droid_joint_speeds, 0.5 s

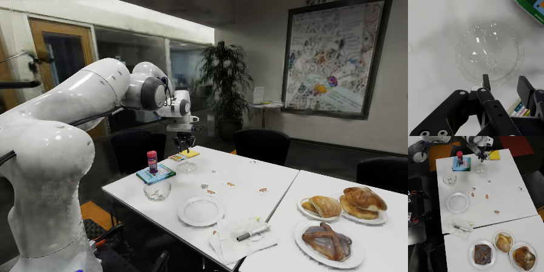R joints 15 62 8 -57 -7 119 2, 737 268 109, 0 0 -100, -32 95 0, 40. Camera -99 -463 534, 78 55 -29, 57 -82 -3

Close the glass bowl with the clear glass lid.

[-0.03, 0.04, 0.00, -0.10, -0.01, 0.14, -0.02, 0.55]
